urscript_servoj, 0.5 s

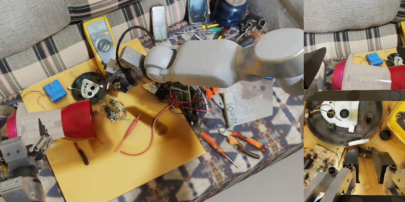R joints 5 68 -83 52 80 -16 -9, 640 -61 15, 40 40 -83, 71 -71 -1, 21. L joints 76 -80 -30 -115 -5 25 5, 534 215 238, 94 -13 -30, -15 -99 -2, 98. Camera 123 51 1076, 35 -18 -92, -45 -89 0
servoj([0.0844, 1.1791, -1.4426, 0.9159, 1.4021, -0.2758, -0.1568]) # right
rq_move(201) # right
servoj([1.3340, -1.3877, -0.5213, -2.0028, -0.0917, 0.4279, 0.0956]) # left
rq_move(0) # left

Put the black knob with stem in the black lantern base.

servoj([0.0824, 1.1796, -1.4469, 0.9129, 1.3959, -0.2703, -0.1608]) # right
rq_move(250) # right
